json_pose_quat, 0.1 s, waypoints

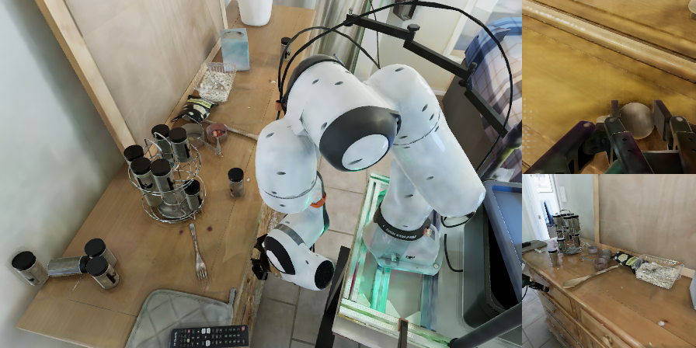R 371 137 102, 66 -29 -69, -13 86 -49, 36. Camera 169 579 1074, 24 -60 -77, -93 -37 0
{"arm": {"position": [0.371, 0.137, 0.102], "rotation": [0.327, -0.152, 0.907, -0.218], "gripper": 0.036}}

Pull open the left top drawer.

{"arm": {"position": [0.330, 0.132, 0.103], "rotation": [0.252, -0.135, 0.937, -0.201], "gripper": 0.000}}
